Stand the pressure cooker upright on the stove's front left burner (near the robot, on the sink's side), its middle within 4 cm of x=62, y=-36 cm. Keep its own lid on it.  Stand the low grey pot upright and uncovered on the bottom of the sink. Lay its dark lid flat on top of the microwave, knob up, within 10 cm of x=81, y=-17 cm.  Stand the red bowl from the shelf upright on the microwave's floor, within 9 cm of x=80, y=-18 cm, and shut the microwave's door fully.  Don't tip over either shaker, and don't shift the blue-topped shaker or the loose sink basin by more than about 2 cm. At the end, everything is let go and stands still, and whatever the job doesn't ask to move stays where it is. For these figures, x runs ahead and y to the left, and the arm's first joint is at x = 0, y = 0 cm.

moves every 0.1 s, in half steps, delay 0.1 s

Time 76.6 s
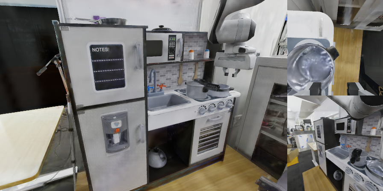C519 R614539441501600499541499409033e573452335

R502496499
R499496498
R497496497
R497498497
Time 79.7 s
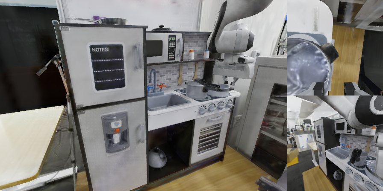C519 R614552440500600498545498411025e574455337

R509558518
R509538518
R509524520505498502500
R509516520505498502500
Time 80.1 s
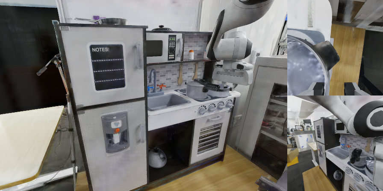C519 R614559439501600497545497411025e574458339

R509514520505498502500
R507514521505498502500
R507514521505498502500
R509514518
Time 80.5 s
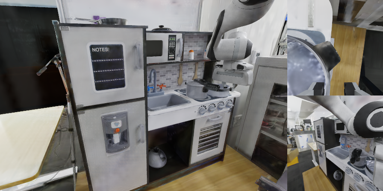C519 R614559440500600498545499411025e574458339

R507512514
R505508509
R502504506
hold
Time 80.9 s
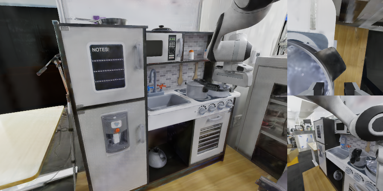C519 R615561442499600500546500411025e574461341

R501494497
R501494496
R501496496
R498496494
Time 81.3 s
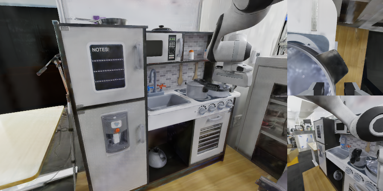C519 R616561442500600500546500411025e574461341

R496498495
R496498495
R496498495
R496498495
R496498495
R498498494
R498498494
R500498494
R500498494
R499498496
R497496497
